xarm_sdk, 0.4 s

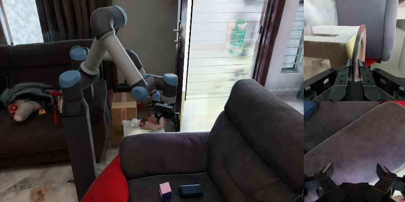R 521 -455 717, -5 -3 -100, -82 57 3, 85. L 591 256 377, -19 -95 -24, -5 -24 97, 13. Camera 238 -1575 1467, 15 88 -46, 98 -17 0
right.set_servo_cartesian([520.9, -454.9, 716.9, 178.4, -3.0, -124.7])
right.set_gripper_position(848)
left.set_servo_cartesian([591.4, 256.4, 376.8, 104.1, 0.1, -11.3])
left.set_gripper_position(131)

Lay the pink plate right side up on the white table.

right.set_servo_cartesian([520.8, -454.9, 716.8, 178.4, -3.0, -124.7])
right.set_gripper_position(850)
left.set_servo_cartesian([591.6, 255.8, 369.3, 104.1, 0.2, -11.3])
left.set_gripper_position(531)
